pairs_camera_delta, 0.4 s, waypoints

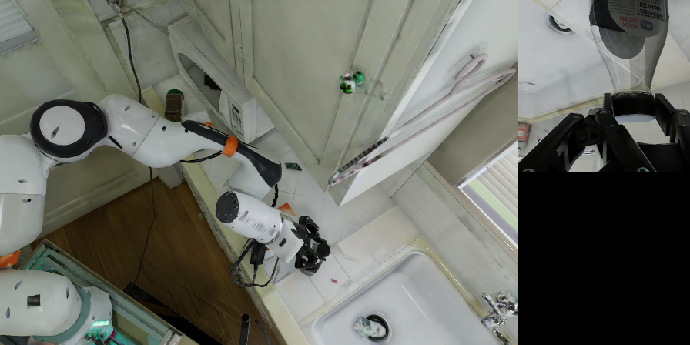R 171 212 906, 70 41 59, 15 -88 44, 40. Camera 1084, 0 -45 -89

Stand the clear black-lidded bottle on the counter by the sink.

position x=+4 y=-1 z=+0 rotation rx=-0.3 ry=+1.3 rz=-0.2 grip=-33
